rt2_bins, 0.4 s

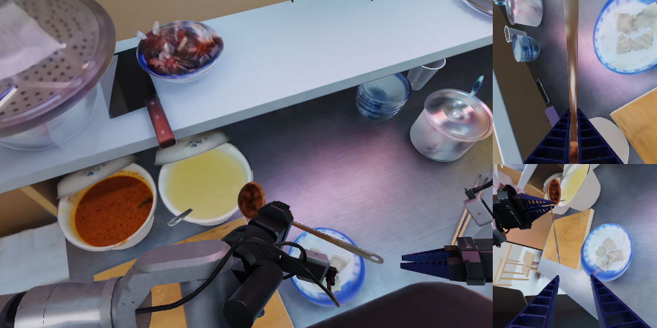R 191 -291 212, 47 76 -45, 29 -61 -73, 44. L 341 -116 213, 37 -63 -68, -49 49 -72, 11. Camera 147 35 817, 48 -18 -86, -35 -94 0

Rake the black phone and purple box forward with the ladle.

0 136 151 139 135 98 145 144 128 128 128 128 128 128 255
